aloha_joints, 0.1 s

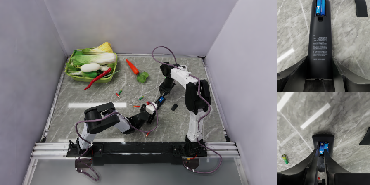R joints 16 119 92 -62 4 56, 360 -178 48, 5 -5 -100, -63 -78 1, 16. L joints -67 116 42 50 -26 -10, 240 -88 18, 73 -59 -34, -63 -78 0, 47. Camera -181 20 953, 52 -3 -85, -1 -100 2
[-1.175, 2.016, 0.738, 0.878, -0.462, -0.177, 0.53, 0.285, 2.075, 1.603, -1.088, 0.069, 0.978, 0.18]

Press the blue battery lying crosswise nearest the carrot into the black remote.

[-1.175, 2.016, 0.738, 0.878, -0.462, -0.177, 0.02, 0.278, 2.078, 1.623, -1.107, 0.050, 0.968, 0.19]
